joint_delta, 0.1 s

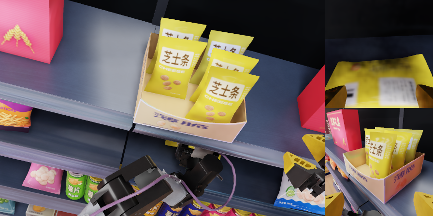R joints -19 56 63 -7 -68 0, 280 -212 428, 65 76 -1, 76 -65 -1, 69. L joints -48 140 86 36 -42 -12, 484 -97 75, 97 -8 -22, -8 -100 1, 68. Camera -174 155 984, 64 -10 -76, 13 -96 24

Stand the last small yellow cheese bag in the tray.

R500500500500500500501 L530537574442553511501
